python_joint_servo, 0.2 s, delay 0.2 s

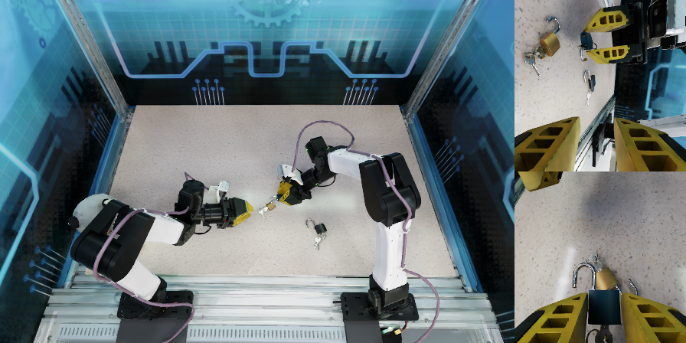R joints 19 120 76 -39 -51 -70, 323 -51 54, -20 76 -61, 98 13 -16, 24. L joints -24 89 21 41 50 -67, 242 55 103, 21 -93 -31, 4 -30 95, 26. Camera -166 19 938, 55 1 -83, 1 -100 -1
right.servo_j([0.337, 2.089, 1.324, -0.682, -0.898, -1.220])
right.gripper.move(0.024)
left.servo_j([-0.422, 1.560, 0.363, 0.723, 0.868, -1.174])
left.gripper.move(0.026)

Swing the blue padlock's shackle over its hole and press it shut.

right.servo_j([0.385, 1.977, 1.251, -0.596, -0.990, -1.248])
right.gripper.move(0.000)
left.servo_j([-0.422, 1.623, 0.376, 0.828, 0.850, -1.219])
